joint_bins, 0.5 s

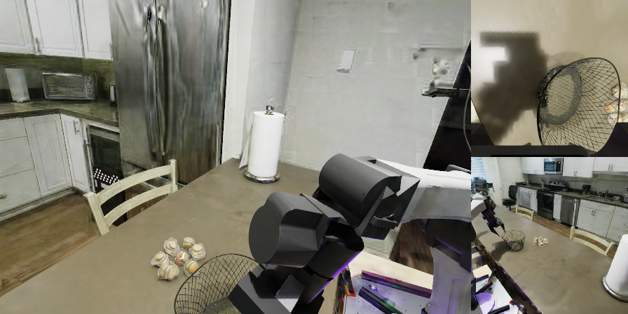R joints 46 112 121 -82 13 -38, 316 236 151, 37 6 -93, 92 -15 36, 46. Camera 254 533 499, 43 -83 -35, -88 -48 7

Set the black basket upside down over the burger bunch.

127 129 128 127 127 128 162
